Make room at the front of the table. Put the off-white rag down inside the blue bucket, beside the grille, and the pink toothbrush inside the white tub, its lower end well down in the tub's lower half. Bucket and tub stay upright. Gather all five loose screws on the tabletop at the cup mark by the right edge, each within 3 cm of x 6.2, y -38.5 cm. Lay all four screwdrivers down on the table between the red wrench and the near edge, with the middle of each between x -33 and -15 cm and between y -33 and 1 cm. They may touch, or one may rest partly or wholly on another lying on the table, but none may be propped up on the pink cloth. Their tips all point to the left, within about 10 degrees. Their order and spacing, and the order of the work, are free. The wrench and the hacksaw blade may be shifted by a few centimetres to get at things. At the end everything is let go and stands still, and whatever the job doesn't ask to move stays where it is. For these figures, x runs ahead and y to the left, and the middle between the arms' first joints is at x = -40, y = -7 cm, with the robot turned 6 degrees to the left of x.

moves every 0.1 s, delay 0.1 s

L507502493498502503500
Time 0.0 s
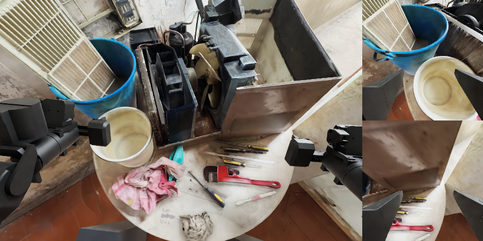C563 R586610294507563577600499492086 L435610309508563577599502489086

L514505487496504505500
L526508475493507510500
L534511467491510513500
L541513460489513515500
L543514457488514515500
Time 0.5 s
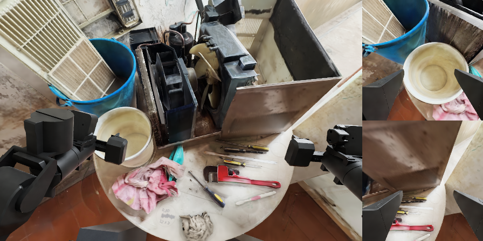C563 R586610294507563577600499492086 L449615295507574567595516472086

L545515456487515515500
L546516456487516514500
L545518457487516513500
L545519458487517512500
L545523459487518512500
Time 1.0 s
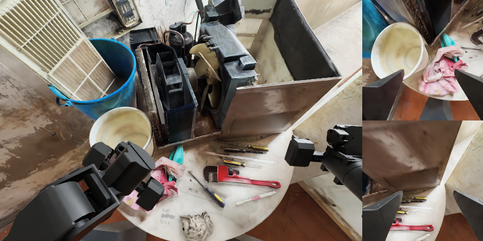C563 R586610294507563577600499492086 L473623273503588547577528442086

L545525461486519511500
L545529463486519510500
L545532464486519509500
L544535465486520507500
L543537468486520506500
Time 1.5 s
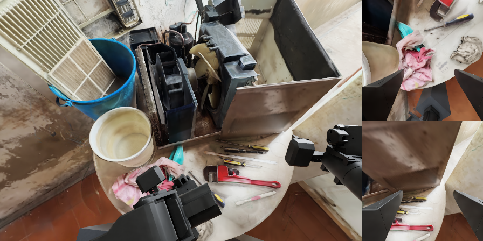C563 R586610294507563577600499492086 L495639255499597523549521415086

L541537471486519505500
L538537473487518504500
L531531478489515502500
L526526482491513501500
L519517488494509501500
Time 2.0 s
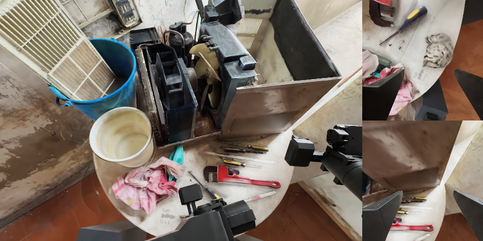C563 R586610294507563577600499492086 L512656242497600502522503402086

L514512492496506501500
L507505496498503500500
L502502498
hold
hold
